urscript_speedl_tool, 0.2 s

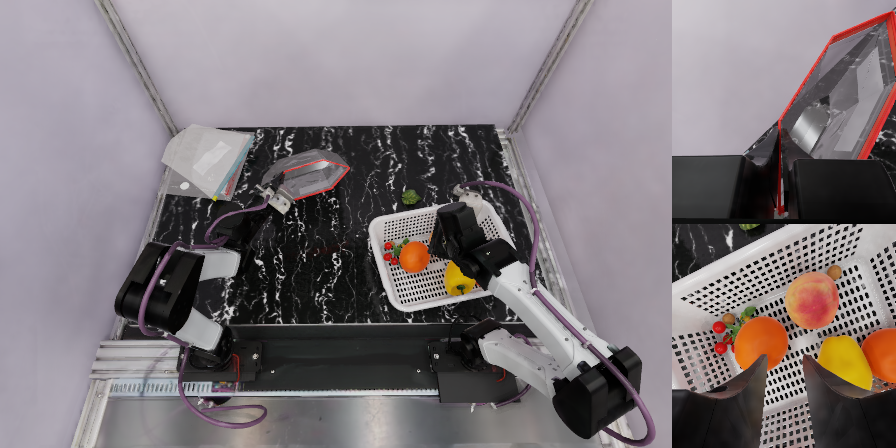R 248 797 418, 6 70 71, 98 9 -17, 33. L -145 732 573, 54 -16 83, 72 59 -35, 1. Camera 948, -1 86 51, 100 1 0

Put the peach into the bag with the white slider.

speedl(in_tool([0.012, 0.095, 0.047, 0.43, -0.16, -0.59]), a=5) # right
rq_move(84) # right
speedl(in_tool([0.000, 0.000, 0.000, 0.00, 0.00, 0.00]), a=5) # left
rq_move(255) # left
